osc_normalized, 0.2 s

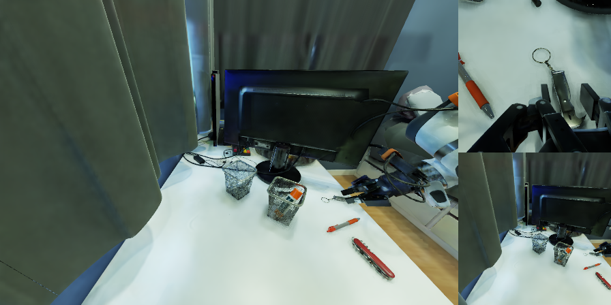R 604 -15 23, 49 58 -65, 74 -67 -3, 39. Camera 423 550 402, 80 -37 -47, -40 -92 3

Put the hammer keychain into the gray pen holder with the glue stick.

[0.003, -0.001, 0.000, 0.000, 0.001, -0.005, 0.11]
